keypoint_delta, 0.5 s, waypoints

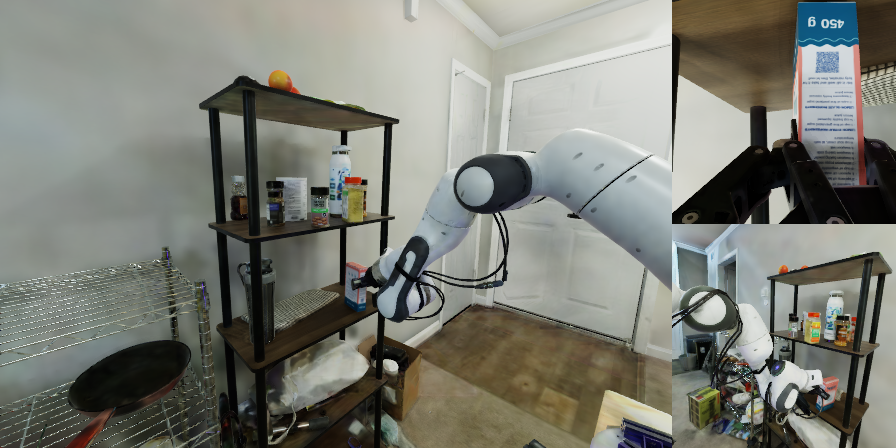R 87 408 960, -41 58 71, -88 -5 -47, 33. Camera 149, 0 17 98, 100 -1 0

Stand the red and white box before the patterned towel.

R489508491465492486524497515
